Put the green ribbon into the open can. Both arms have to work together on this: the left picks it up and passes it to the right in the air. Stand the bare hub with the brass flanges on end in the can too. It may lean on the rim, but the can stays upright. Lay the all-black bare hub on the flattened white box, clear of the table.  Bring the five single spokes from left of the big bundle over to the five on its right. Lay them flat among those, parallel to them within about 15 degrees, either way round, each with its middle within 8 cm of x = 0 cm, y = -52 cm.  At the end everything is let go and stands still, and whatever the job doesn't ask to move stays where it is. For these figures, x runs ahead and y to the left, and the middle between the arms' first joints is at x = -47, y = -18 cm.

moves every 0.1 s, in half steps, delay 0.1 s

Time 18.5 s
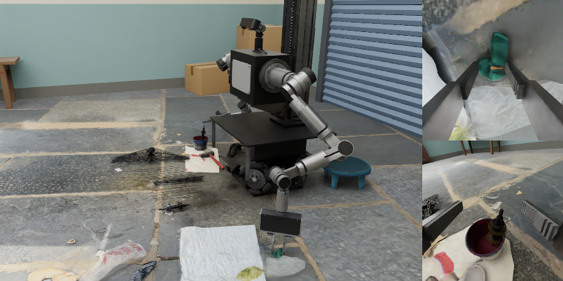C520 R491689851417534544550512586076e550619870 L564735555499600500596500473036e625633581

hold
L500500500500500500521
L500500500500500500521
L500500500500500500512
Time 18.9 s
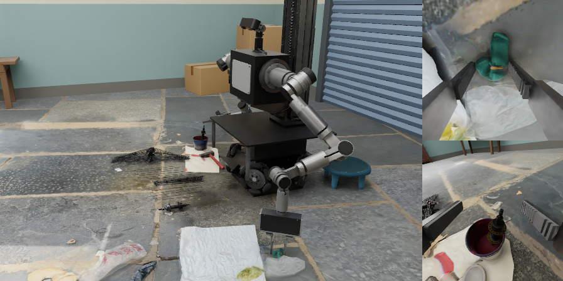C520 R491689851417534544550512586076e550619870 L564735555499600500596500473050e625633581

hold
L500506500
L500512500
L500508500500500500478
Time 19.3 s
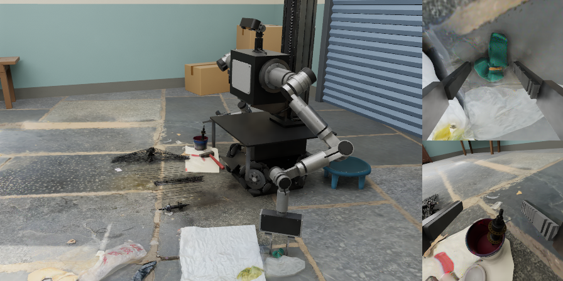C520 R491689851417534544550512586076e550619870 L564736555500600500596500473056e625633581

L500502500500500500478
L500500500500500500488
L500500500500500500490
L500500500500500500490
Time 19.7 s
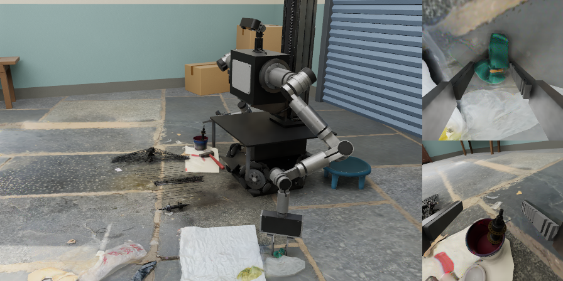C520 R491689851417534544550512586076e550618870 L565736555500600500596500473045e625633581

L498500499500500500490
R488498485498496495500 L500484500
R479496471498492489500 L500468500
R459490447497486480490 L494444506
R443486429497480471490 L485424512503496499490
R430480411495476466485 L456422533509490499490
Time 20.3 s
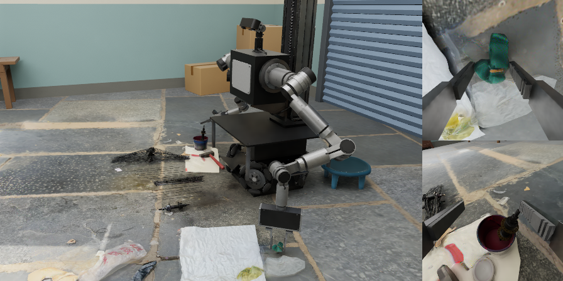C520 R485687842418545536544507590070e545616873 L563727556500600501596500473045e625631579

R422478402493474461489 L430430553513484498490
R419478399493474461485 L418434562513484498490
R420478397493472461489 L414434563513484498490
R428478393492472463486 L414438563515484499490
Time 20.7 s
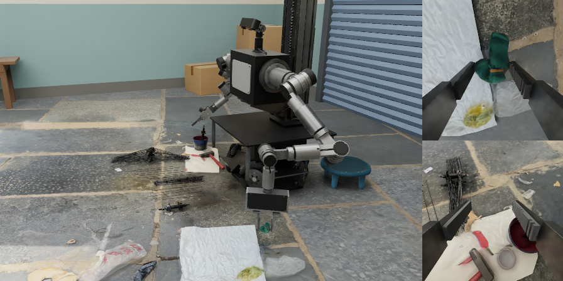C520 R469684822430569519526499597052e531618873 L549712567501599510599500485045e616632574

R429476390492474463489e420592433 L411438566515484501490
R441480381488474464488e411606404 L413444571515484501490
R455482371482474466492 L417450578517484500490
R475486368482476468492 L419458584518484502490
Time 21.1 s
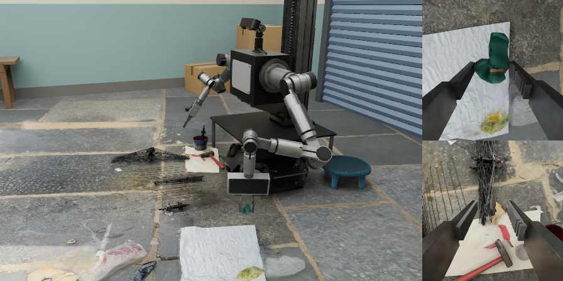C520 R456680798450587502505501600036e513635859 L531700583500598522600500498045e600636572

R481484368480478472494 L421462589518486502490
R501490362479478475500 L427472597518488502490
R513492364478480479500 L429478598518488504490
R524494366476480479500 L433486604518488502490
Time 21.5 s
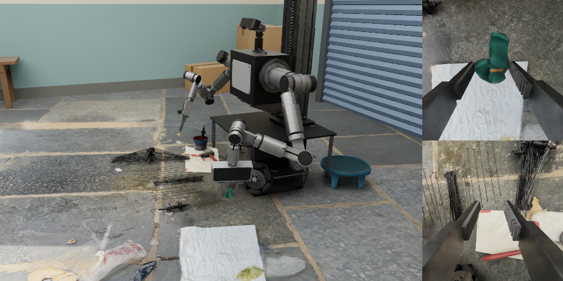C520 R454678770470594482491516598030e495646836 L515693603495594535600501509045e584642577

R528496368476482479500 L438492607518490502490
R530496368477482481500 L437492609520490505490
R531496373477484481500e483508434 L441494606520490505490
R532496369475482480500e485506435 L441496611518490504490
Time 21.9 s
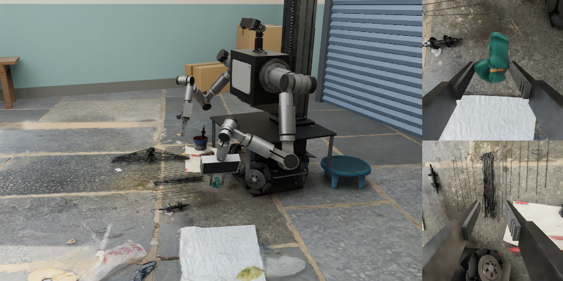C520 R461677739490592461481537591030e490651817 L501692628490587549598501519045e573649590

R529496370477482481500 L442494609518488504490
R531496373477484481500 L441494606520488503490
R531496371477484481500 L440494608520490503490
R529496377477484481500 L445496599516490504490
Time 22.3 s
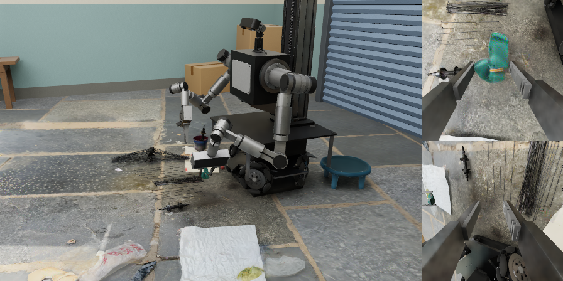C520 R466677714507585447477553582030e489652804 L489691649484580558596500527045e567653601

R530494381479484482500 L449496594516490504490
R523496406484488486500 L460496577514492503490
R520496420485490488500 L464496564512494502490
R513498445490492492500 L476498542508496501490
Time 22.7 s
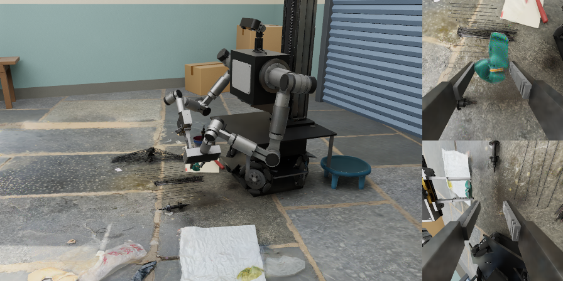C520 R472677692522575437476567571030e489651791 L478690667477573565594500533045e563655612

R510498465493494495500 L485498529
R504498482 L493498514
R501498496 L499498504
hold
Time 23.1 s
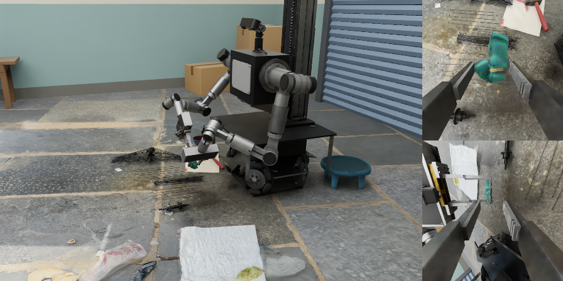C520 R473676685527571435476570567030e489650787 L476690672477571567594499534045e561655616

hold
R503508491
R509516480501500498500
R513524475
R513528471503500499500
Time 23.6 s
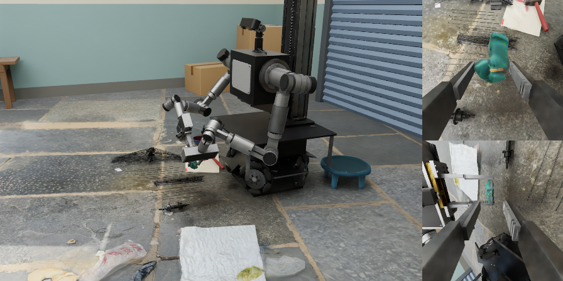C520 R474678683527571435477571567030e490650785 L476690672477571567594499534045e561655616

R512528472
R511524476
R509518482
R507514486
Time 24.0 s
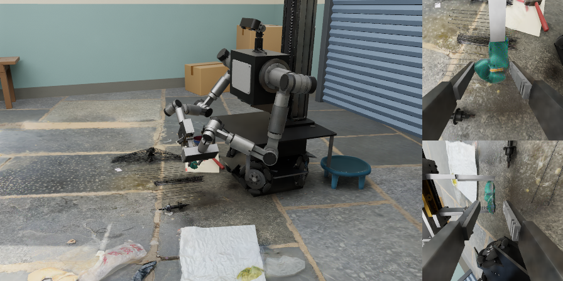C520 R476684677528571436477570568030e492650782 L476690672477571567594499534045e561655616

R505508493500500500470
R501502498500500500470
R500500500500500500481
R500500500500500500494
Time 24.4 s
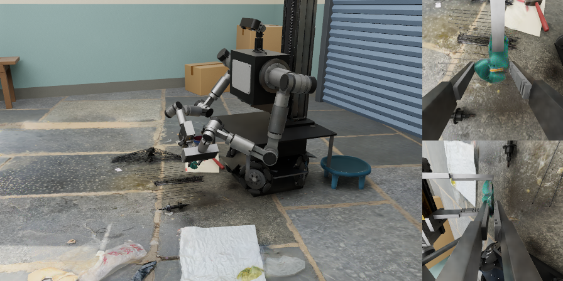C520 R477686676527572436477570568004e493651781 L476690672477571566594499534045e561655616

hold
hold
hold
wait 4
L500500500502500501514
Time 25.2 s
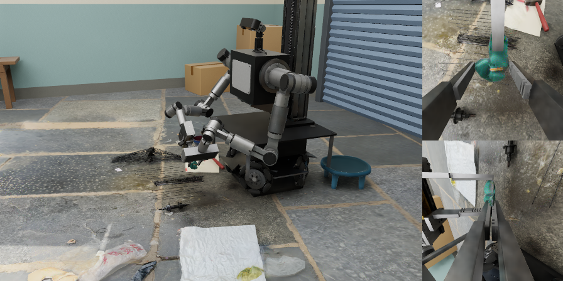C520 R477686676527572436476570568002e493651781 L476690672477571566594499534045e561655616

L500500500500500500513
L500502500500500500507
hold
hold
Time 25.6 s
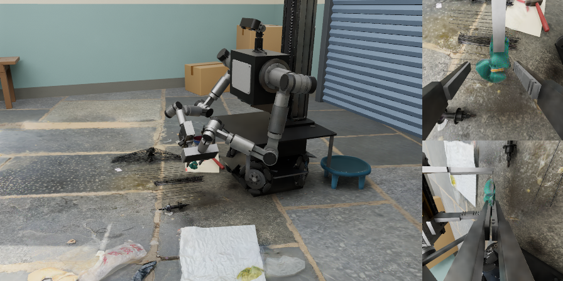C520 R477686676527572436477570568002e492651782 L476690672476571567594499534058e561655616

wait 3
R493488513 L504488489
R489476524 L507476479
R486470552506506500499 L504480465492512506500
R480466580511510500499 L499488451481524510500
R481484606522516499499 L488508457476534515500
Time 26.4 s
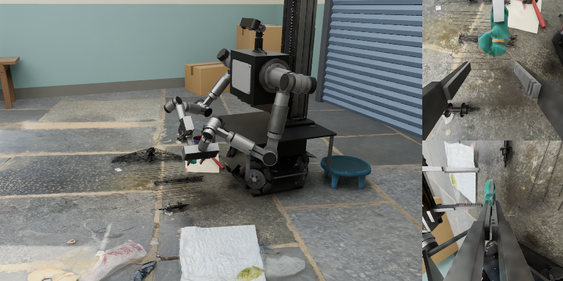C520 R475680684526573437479568570002e491651786 L477686667478573565596503528058e559654612

R483502624530524500498 L480528467473542516500
R483506630532526501498 L477534470471542515494
R483506630532526499498 L476534472471542517494
R484506628532528499498 L476536472471542517494
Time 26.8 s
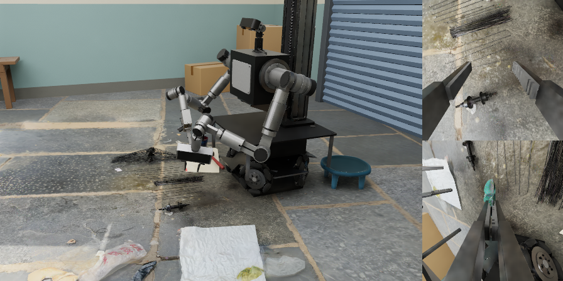C520 R472679710517585450493552585002e489652797 L474692660488583554598517495054e549647605

R483506630532528501498 L474536472471542517500
R484506628530526498498e484490556 L476534472471542517500
R486504629530526498498e482488555 L475534474471542517500
R486504629532526499498 L475534474471540517495
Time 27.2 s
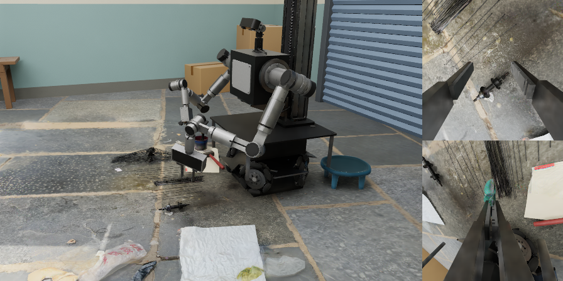C520 R469680738510595469512530595002e487650808 L469701653492592538588524459050e541641603

R483504630532526499499 L473534473471542517495
R486504629530526498498 L475536474471542515495
R488504628530526498498 L476534472472542518500
R491502631530524500498 L476534472472542518495
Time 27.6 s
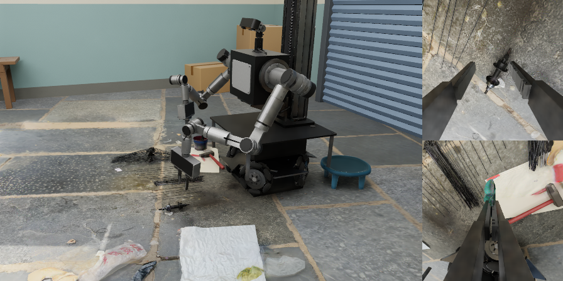C520 R466681765507599490531507595002e485648819 L463708648489597520566522428044e536638604

R496502630528522499498 L475534474471540515500e501510520
R505502629522520499498e514470592 L480528480476532513500e508518526
R510502631519518500498e525464607 L484522486481526510500
R521502626515512499498 L491518490487520508500
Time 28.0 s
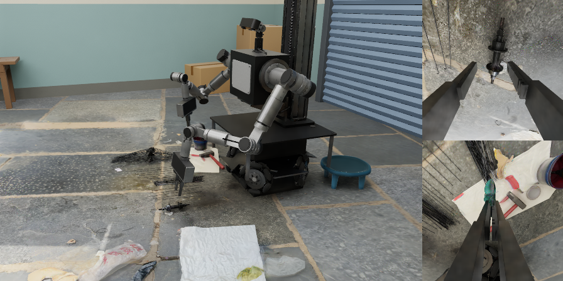C520 R465681793507599508546490588002e488643836 L458714643481598505541513410040e535639607

R527500626511508500498 L493512491492512506500e515518518
R536500619504504499498 L498506495497506503500e517520523
R542502615
R535500593
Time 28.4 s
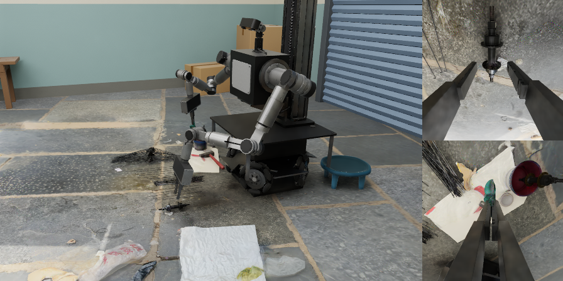C520 R473682822507599513550485585002e504630860 L457716641477597501533509406040e538641609

R531502575
R522502550e543430552 Le507510517
R516500533e524446534 Le507512522
R507498517
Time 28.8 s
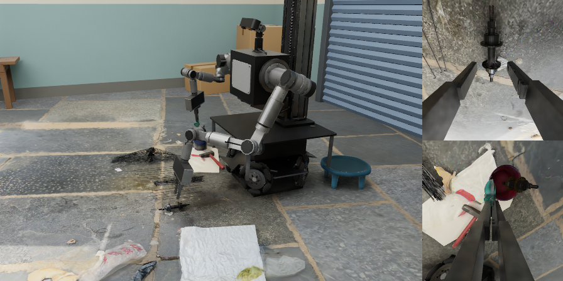C520 R477682832508599513550485585002e515618873 L457716641477597501533509406040e538642611

R502500505
hold
hold
R503510514
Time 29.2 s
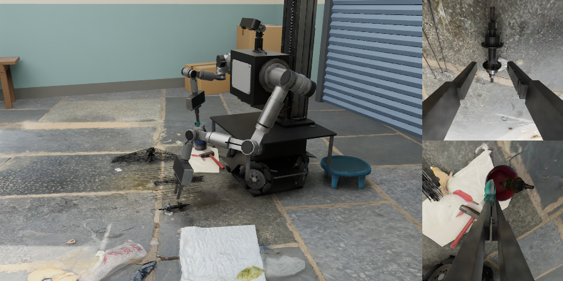C520 R477681834508599514550484585002e517614875 L457717641477597501533509406040e539642611

R507522528
R512548538
R514572545
R508588526
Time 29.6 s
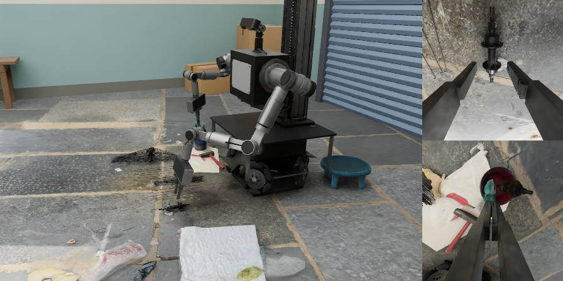C520 R479689840507599513550485585002e522611877 L457717641477597501533509406040e539643612

R506598508
R501588498
R501578498
R500564500
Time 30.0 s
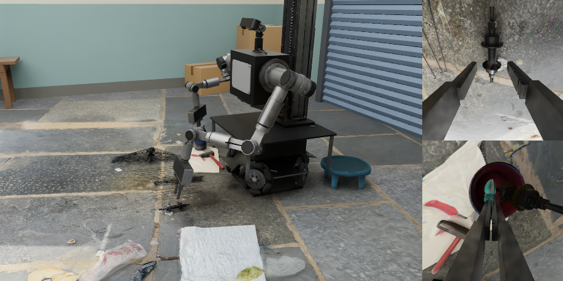C520 R480708843508599514550484585002e527617874 L457716641477597501533509406040e539643612

R501556498
R501544498
R499532497
R498516499500500500514
